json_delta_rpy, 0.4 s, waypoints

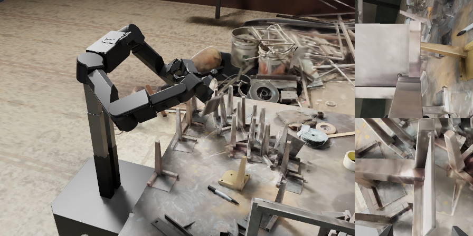R 550 -145 384, 14 70 -70, 86 -44 -27, 39. L 453 31 293, 55 -82 -17, -28 1 -96, 20. Camera 923 -1520 1234, -29 77 -56, 94 35 0

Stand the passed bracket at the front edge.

{"right": {"position": {"x": 8.7, "y": -92.7, "z": 20.0}, "rotation": {"roll": -1.1, "pitch": -0.7, "yaw": -2.4}, "grip": 0.40}, "left": {"position": {"x": -0.4, "y": -0.1, "z": 0.5}, "rotation": {"roll": -0.2, "pitch": 0.1, "yaw": 0.1}, "grip": 0.00}}
